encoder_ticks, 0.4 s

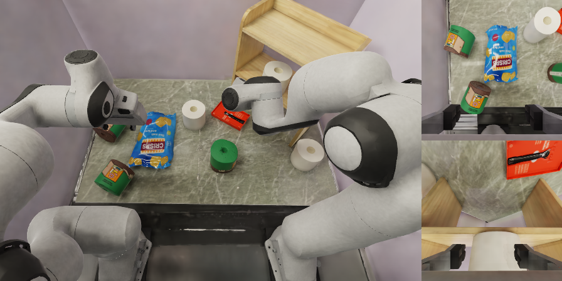R joints 10 2 10 -138 -83 132 -6, 527 -219 256, 58 -58 -57, 70 71 0, 60. L joints 0 -39 -1 -159 0 120 46, 326 303 315, -1 2 -100, -2 -100 -2, 78. Camera -102 18 952, 51 -3 -86, -1 -100 3
2156,2075,2164,478,1101,3545,1983,60,2051,1608,2038,236,2051,3416,2567,78

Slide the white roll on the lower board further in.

2119,2145,2127,562,1065,3583,1956,60,2051,1608,2038,236,2051,3416,2567,78
